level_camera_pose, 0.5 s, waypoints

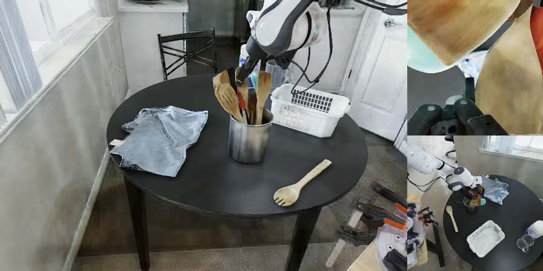R 137 352 867, -24 90 36, -46 22 -86, 59. Camera 607, 1 56 83, 100 -2 0
R534588467476590536454522414059

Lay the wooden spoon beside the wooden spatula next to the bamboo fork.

R534589467476590536454522414019
